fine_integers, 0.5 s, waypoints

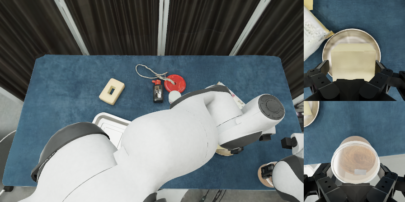R 243 -429 104, -17 2 -98, -10 -99 0, 82. L 390 -293 52, -1 0 -100, -100 -4 1, 85. Camera 208 -16 859, 37 3 -93, 4 -100 -1
24286,-42873,10412,-31178,1606,2762,8212,39008,-29282,5210,22558,-21770,-77,8462

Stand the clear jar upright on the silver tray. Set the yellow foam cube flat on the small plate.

24291,-42877,10415,-31181,1612,2762,4234,39103,-28951,9587,22608,-21844,-41,8478
